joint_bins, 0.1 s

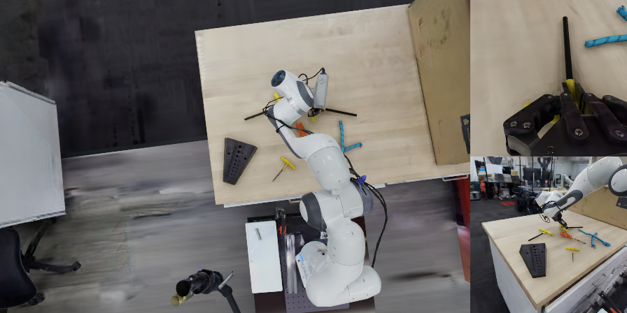R joints 6 54 1 -69 -41 97 -55, 686 -78 21, -21 -67 -71, -96 27 3, 15. Camera 416 339 1271, 7 -1 -100, -9 -100 0

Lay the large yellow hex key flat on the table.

129 128 127 128 128 128 129 1
